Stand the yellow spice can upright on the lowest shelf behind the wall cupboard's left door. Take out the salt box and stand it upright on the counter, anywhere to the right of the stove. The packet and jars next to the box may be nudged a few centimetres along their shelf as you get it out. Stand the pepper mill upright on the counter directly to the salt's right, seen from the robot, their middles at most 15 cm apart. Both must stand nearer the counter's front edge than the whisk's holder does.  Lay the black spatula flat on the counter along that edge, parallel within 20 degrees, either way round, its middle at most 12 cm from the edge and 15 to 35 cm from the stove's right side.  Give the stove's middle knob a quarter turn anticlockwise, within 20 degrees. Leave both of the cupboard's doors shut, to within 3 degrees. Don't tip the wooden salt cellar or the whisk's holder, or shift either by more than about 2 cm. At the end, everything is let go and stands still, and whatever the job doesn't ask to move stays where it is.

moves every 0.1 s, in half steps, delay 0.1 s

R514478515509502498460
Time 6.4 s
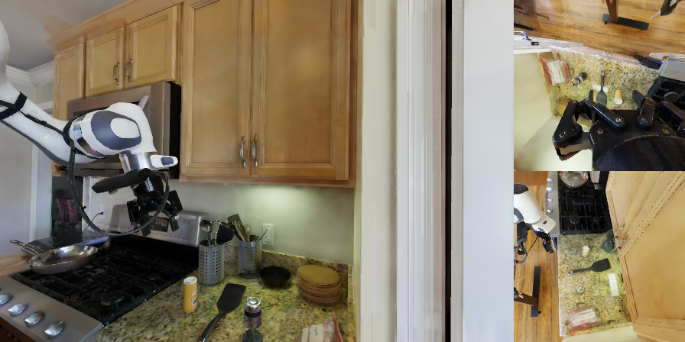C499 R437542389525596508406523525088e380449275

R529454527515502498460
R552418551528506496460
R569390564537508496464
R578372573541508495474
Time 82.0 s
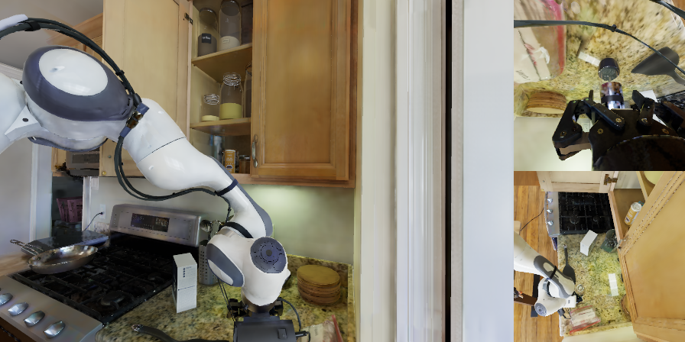C499 R499605399491578562401497489088e424472335

R505498506506500495500
R503498505506500495460
R503498505504498495460
R499500502501498496460
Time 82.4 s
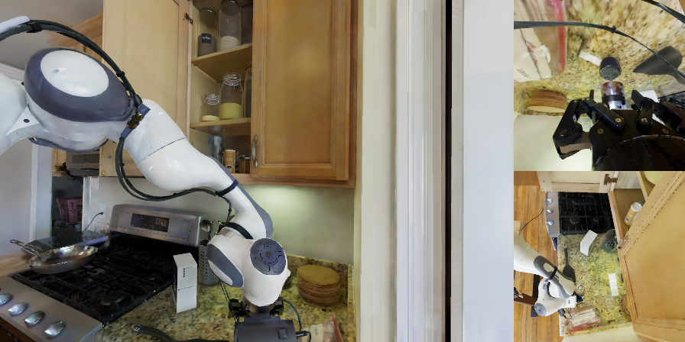C499 R499605400492577563401499489080e424472335

R500500500501500498460
R498500499500500500460
R498500499500500500460
R498500499500500500460
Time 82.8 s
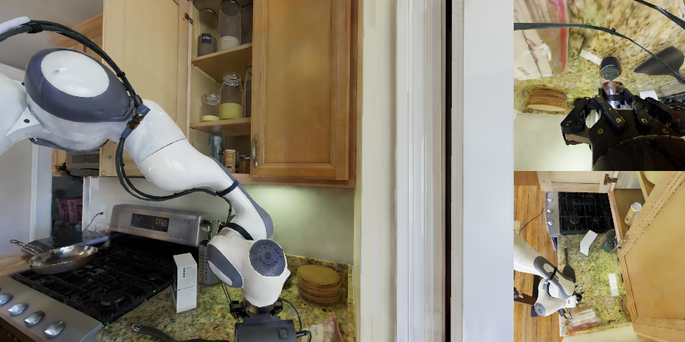C499 R499605400493577564401500489053e424472335

R498500499500500500460
R498500499500500500460
hold
hold
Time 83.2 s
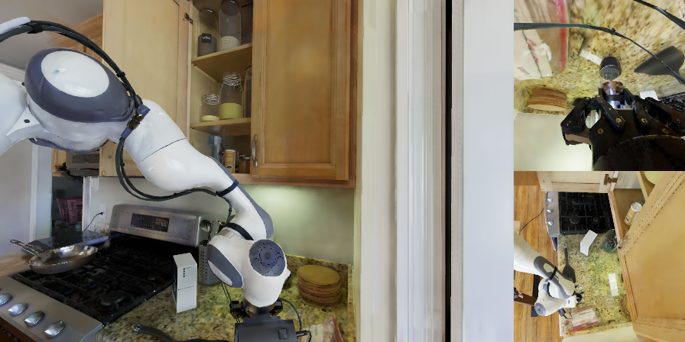C499 R499605400493577564401500489053e424472335

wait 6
R496474501
R495446503
R479438529499494502490
R461434553499488502490
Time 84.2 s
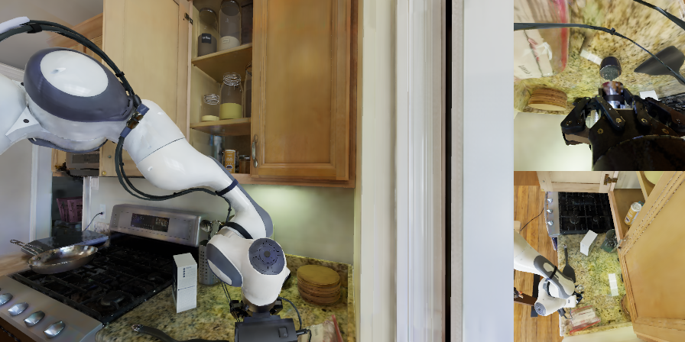C499 R500604400493577564401501489053e423472335

R449440568499486502490
R444454577499484504490
R447466582499484504490
R450472583499484502490
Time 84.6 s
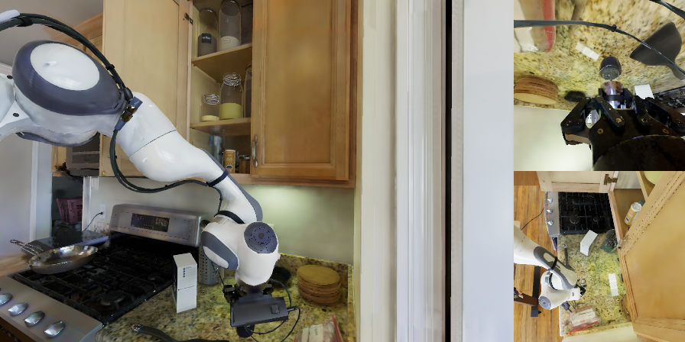C499 R492598410488576563402501481053e418470335

R452476586499484502490
R452480584498484501490
R454484584498484501490
R450490583496484501490
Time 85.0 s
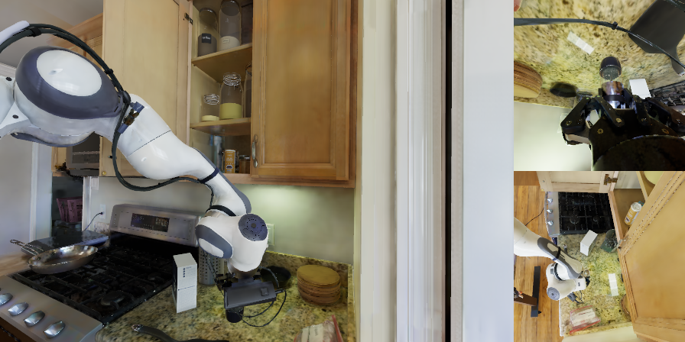C499 R483595422482576563404501472053e415470337

R447494582496482501490
R445496580496482501490e501516517
R439500572498482501490e502514515
R437502565498482501490
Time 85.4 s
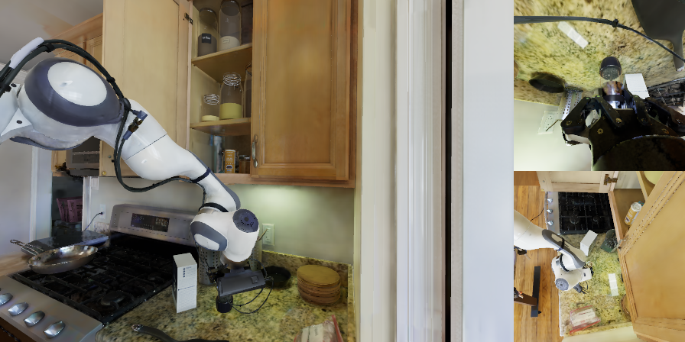C499 R474595431477576561407501463053e413471340

R439502557498482501490
R463498541498488499490
R468506537498490499490
R472510531498490499490
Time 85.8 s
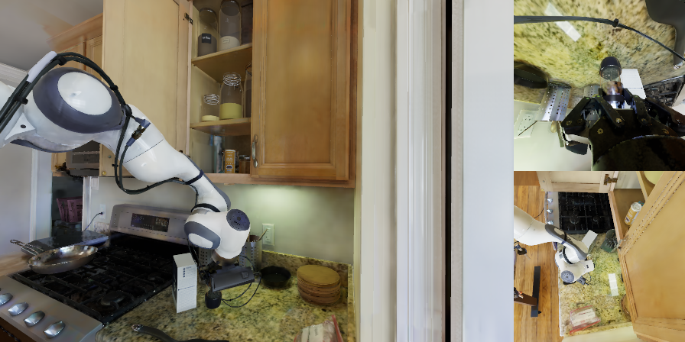C499 R462597439470576558411500454053e412473342

R474514530498490499490
R482520524499492498490
R494522519499494498490
R504520516
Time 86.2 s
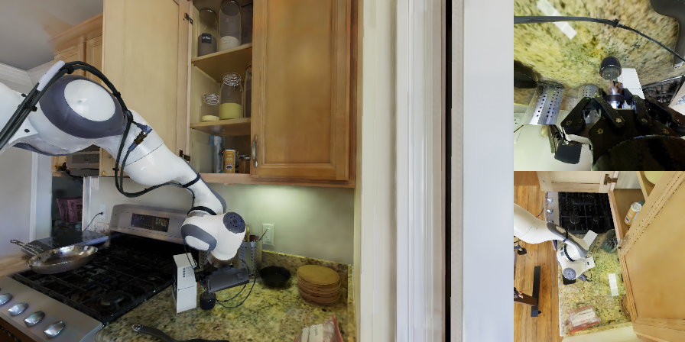C499 R457600442467576556413499451053e411475344

R509516517
R511510518
R511506520
R511506520
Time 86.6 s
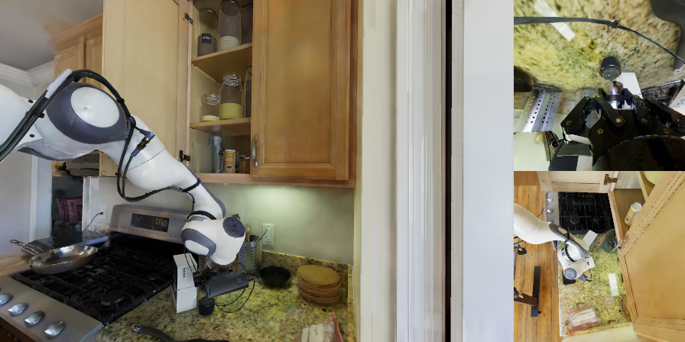C499 R456604441467577554414498450053e412477346

R511510518
R510512515
R510512515
R509512513
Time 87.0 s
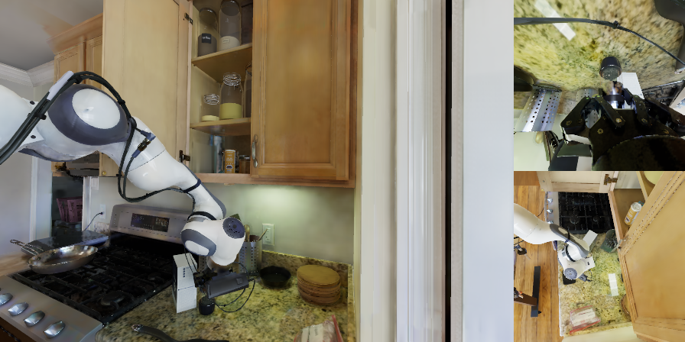C499 R456604442467577555414499450053e412477346

R509512513
R509512511
R509512511
R510512509
R508512507
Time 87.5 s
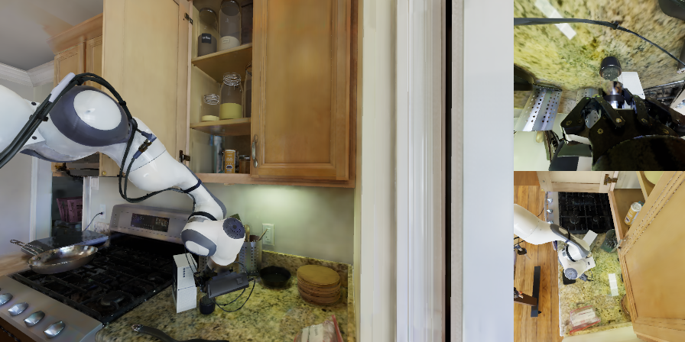C499 R456604443467576556414500450053e412478346

R506510502
R505510497
R504510495
R502510492
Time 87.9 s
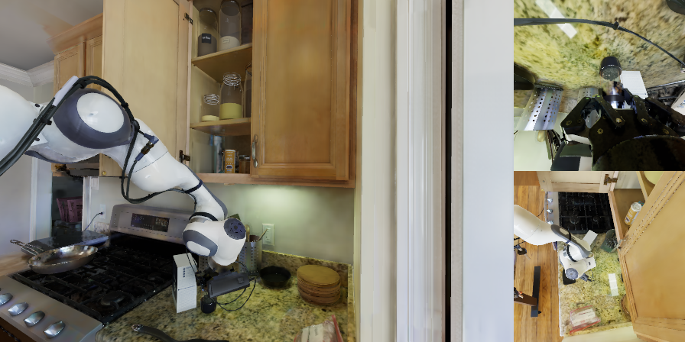C499 R457604445467576556413500450053e413478347

R502510492
R502508492498500499526
R502508492498500499526
R502506492496500499526
R502500494498500499520
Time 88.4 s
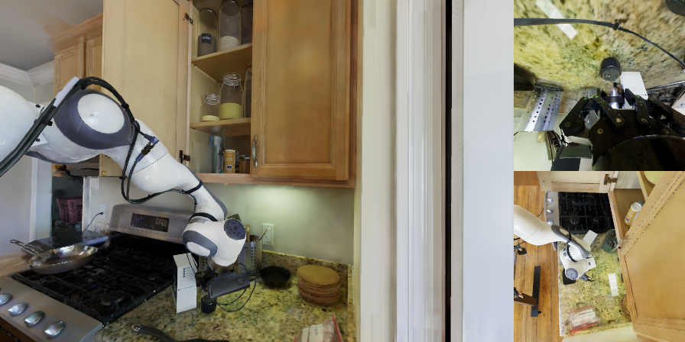C499 R457606444468576556413500450064e413479347

R507458490500498500510
R512420481
R517382470
R516352459
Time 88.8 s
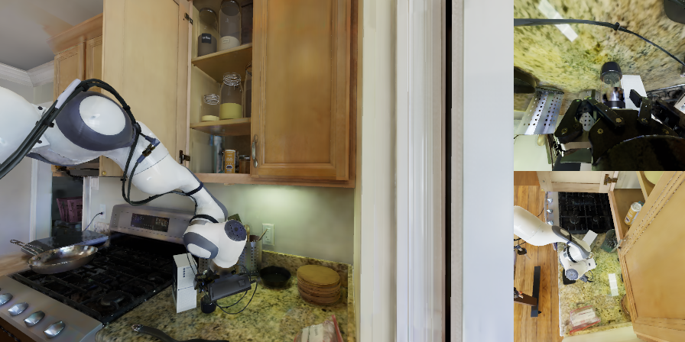C499 R459606443469577555413501450079e413478346

R479344437493502502500
R440350422487506502500
R391396395475510499500
R357440376469514493500
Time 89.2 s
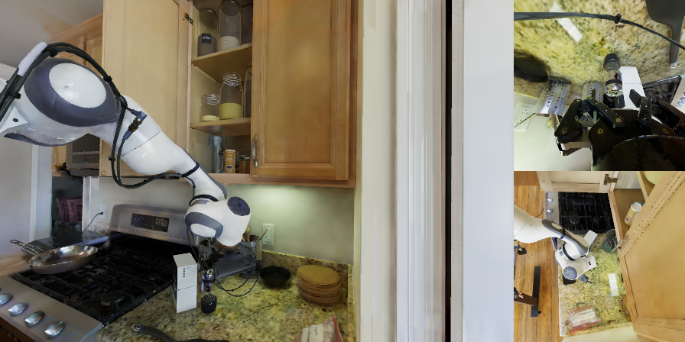C499 R462589439472579554413502451078e410469338

R337478360464516489500
R333496351462516489500
R337500347462518489500
R345500348464518489500
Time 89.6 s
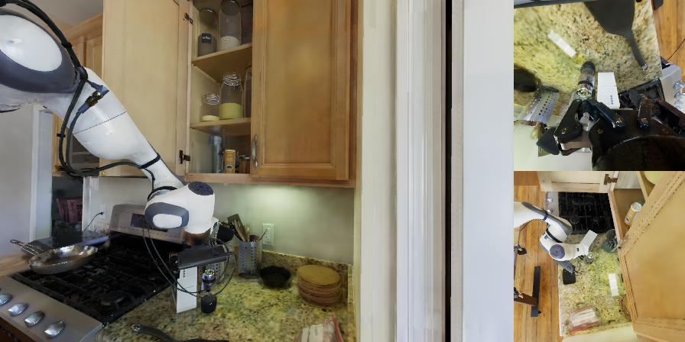C499 R442588425482590540410501456078e399458326

R341498361467522492500
R337500373471524493500
R331502396476528495470
R325504415483530495470
